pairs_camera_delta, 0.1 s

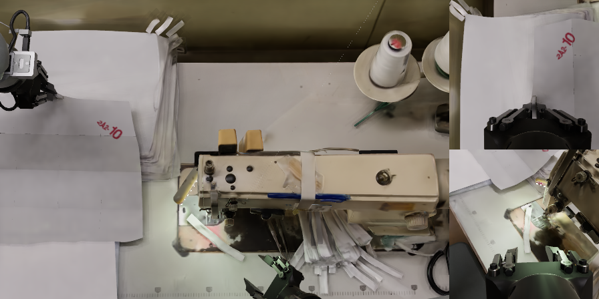R 55 218 1218, -40 -23 89, 53 -85 2, 50. L -335 -106 1319, 21 13 97, -3 99 -13, 8. Camera 1335, 0 -33 -94

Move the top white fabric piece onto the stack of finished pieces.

R: position x=+0 y=+0 z=+0 grip=+1 | L: position x=+14 y=-23 z=-5 rotation rx=+9.0 ry=+0.8 rz=+0.2 grip=-8
